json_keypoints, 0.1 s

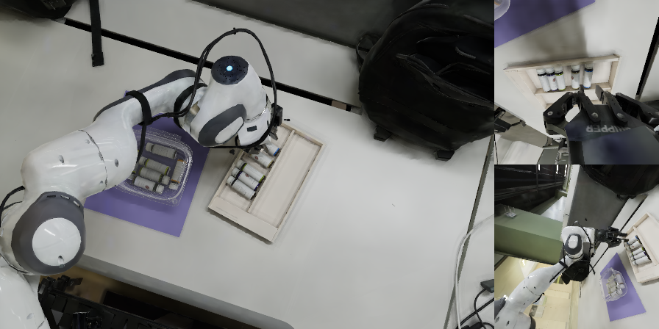R 652 -178 65, -11 -28 -95, 94 -34 -1, 35. Camera 353 -221 1334, 18 6 -98, 29 -96 -1
{"arm": {"points": [664.4, -144.5, 179.1, 625.8, -168.6, 64.7, 677.2, -187.2, 64.4]}}

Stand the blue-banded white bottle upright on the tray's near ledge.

{"arm": {"points": [665.8, -144.6, 167.8, 628.5, -169.1, 53.0, 680.8, -186.9, 53.2]}}
